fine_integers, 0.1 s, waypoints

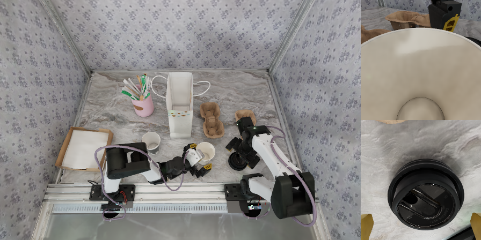R 146 -281 58, -1 1 -100, -69 -72 0, 92. L 151 -111 62, 50 -83 -26, -86 -51 0, 93. Camera -166 -11 952, 50 1 -87, 0 -100 -1
14635,-28148,5825,-29134,11685,211,9185,15099,-11118,6221,18329,-10432,14054,9258

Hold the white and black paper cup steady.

14495,-28342,5878,-29237,11690,129,9188,15018,-11147,6219,18405,-10418,14037,9300
